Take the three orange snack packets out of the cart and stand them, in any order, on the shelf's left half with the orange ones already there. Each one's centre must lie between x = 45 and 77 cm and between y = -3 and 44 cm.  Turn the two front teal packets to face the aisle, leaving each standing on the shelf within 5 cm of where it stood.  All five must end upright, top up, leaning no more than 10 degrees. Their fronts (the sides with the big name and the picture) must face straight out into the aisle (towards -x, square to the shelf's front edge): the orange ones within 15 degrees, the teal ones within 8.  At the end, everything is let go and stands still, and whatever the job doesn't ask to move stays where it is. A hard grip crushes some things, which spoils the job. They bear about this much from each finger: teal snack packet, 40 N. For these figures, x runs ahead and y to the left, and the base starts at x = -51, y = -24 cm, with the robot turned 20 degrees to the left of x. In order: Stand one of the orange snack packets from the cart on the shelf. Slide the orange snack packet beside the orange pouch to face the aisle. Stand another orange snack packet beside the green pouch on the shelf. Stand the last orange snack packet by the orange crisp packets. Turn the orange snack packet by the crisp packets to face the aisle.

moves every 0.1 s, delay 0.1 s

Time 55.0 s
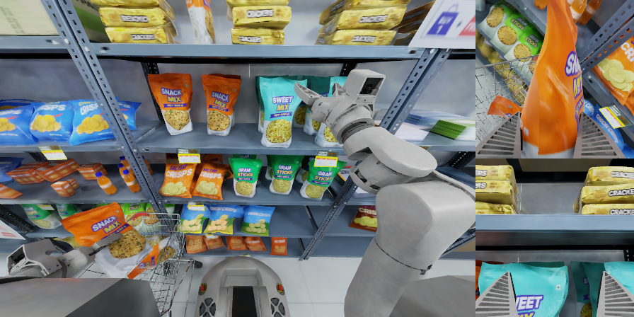C533 R563509380500471596600501500119e558603258 L380635312487569571569455557078e409540176 E500533

L522453529512512506490
L523452530512512507490
L524451530513512507490
L524450529513512506490
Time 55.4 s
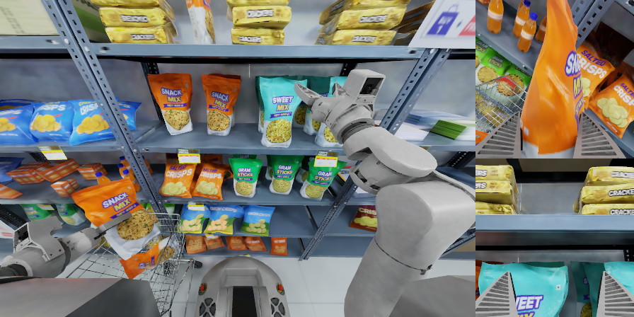C533 R563509380500471596600501500119e558603258 L389616324495556583582455536078e410538175 E500533

L525450528513512506490
L526449528513512507490
L528448528513513507490
L528448527514513507490
